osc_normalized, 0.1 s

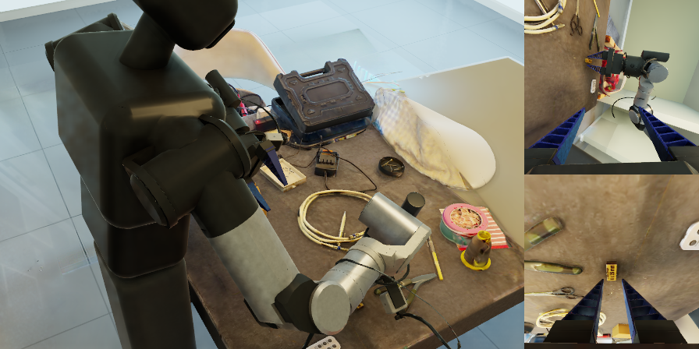R 337 -217 21, -1 21 -98, -100 0 1, 35. L 247 -37 218, 17 -90 -40, 16 -37 91, 102. Camera -250 -803 1019, 40 66 -63, 86 -52 0

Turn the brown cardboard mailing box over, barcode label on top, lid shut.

[-0.003, -0.003, 0.101, -0.005, 0.000, -0.002, -0.45, 0.000, 0.000, 0.000, 0.000, 0.000, 0.000, -1.00]
